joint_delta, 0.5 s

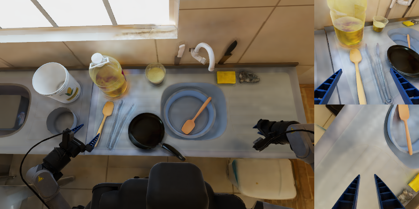R joints -92 -120 92 -107 64 -67 -40, 308 -437 110, 18 17 -97, 70 67 24, 30. L joints 23 36 58 -122 -74 -79 -52, 288 385 147, 77 -46 -44, -45 -88 13, 101. Camera 150 -15 1054, 29 7 -95, 2 -100 -7

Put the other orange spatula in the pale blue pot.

R500500500500500500500501 L431759299490370522219500
